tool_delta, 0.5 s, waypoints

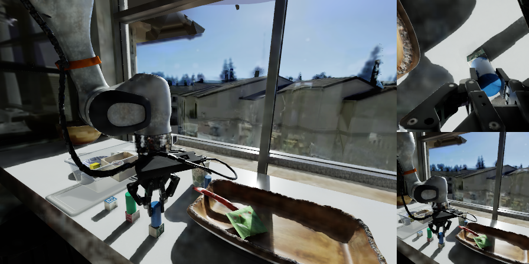R -109 312 413, 0 100 0, -87 0 -49, 30. Camera 389, 1 22 98, 100 -2 0

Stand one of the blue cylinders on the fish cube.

R500500499500500500527
